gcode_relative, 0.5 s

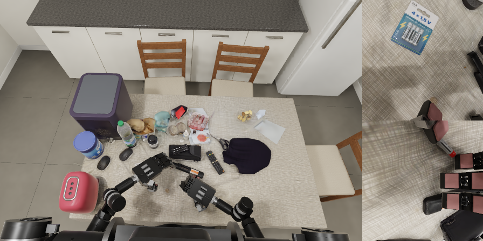R 308 -86 11, -18 75 -64, 98 22 -2, 38, tips -27 91 160, -15 140 166, -37 145 129, -36 166 105. L 344 134 100, -33 -80 -50, -86 3 51, 115, tips -32 -93 163, 49 -213 208, 46 -239 182, 45 -258 151. Camera 79 -17 1371, 47 1 -88, 3 -100 0

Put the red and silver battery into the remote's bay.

T1 G91 G1 X-0.3 Y0.2 Z33.9 A0.0 B0.0 C0.0 S35.9
T1 M100 (thumb) 1.1 0.8 -1.4
T1 M100 (index) 1.1 0.0 0.0
T1 M100 (middle) -1.6 2.3 2.1
T1 M100 (ring) -0.5 2.3 1.9
T2 G91 G1 X0.0 Y0.0 Z0.0 A0.0 B0.0 C0.0 S114.5
